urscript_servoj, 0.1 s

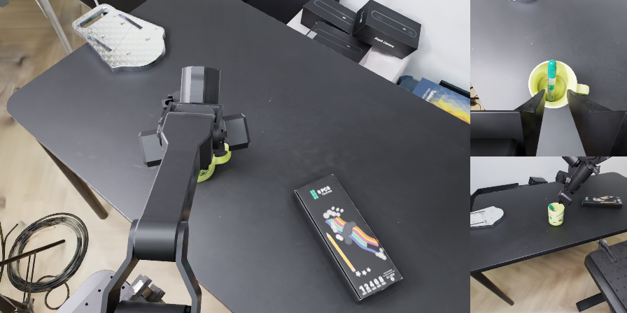R joints 33 123 98 -35 -10 -14, 427 317 140, 32 42 -85, 78 -63 -1, 28. Camera 149 5 774, 41 31 -86, 61 -79 0
servoj([0.5846, 2.1464, 1.7163, -0.6114, -0.1703, -0.2528])
rq_move(172)

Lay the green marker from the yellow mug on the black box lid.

servoj([0.5994, 2.2284, 1.7840, -0.6080, -0.1643, -0.2386])
rq_move(169)
